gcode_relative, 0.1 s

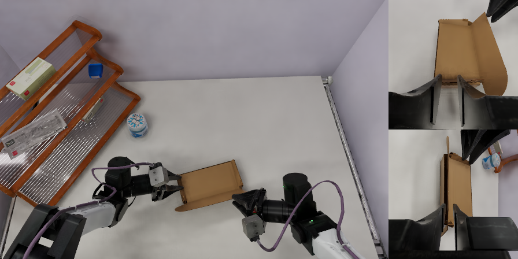R 249 -123 99, 20 89 -40, 72 15 68, 16. L 319 39 73, 19 -96 -19, -98 -19 0, 30. Camera 58 13 918, 46 -3 -89, -4 -100 1

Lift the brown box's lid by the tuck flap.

T1 G91 G1 X0.0 Y0.0 Z0.0 A0.1 B0.0 C0.2 S17.7
T2 G91 G1 X0.0 Y0.0 Z0.0 A0.0 B0.0 C0.0 S30.1
